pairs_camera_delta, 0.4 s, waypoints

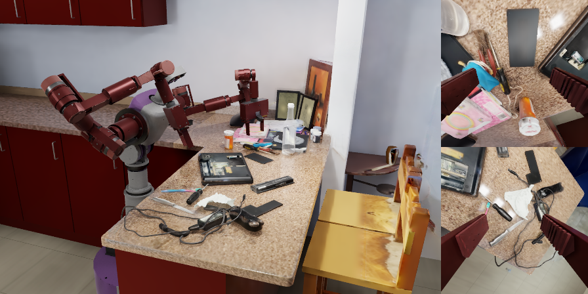R -129 -14 1573, 38 90 22, 31 10 -95, 70. L 182 -86 2106, 6 94 32, -78 25 -58, 92. Camera 778, 0 -94 -34

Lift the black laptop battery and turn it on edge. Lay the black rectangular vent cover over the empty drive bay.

R: position x=+127 y=+35 z=+65 rotation rx=+2.6 ry=-6.0 rz=+5.5 grip=+1 | L: position x=+14 y=+86 z=-12 rotation rx=+0.4 ry=-2.6 rz=+2.3
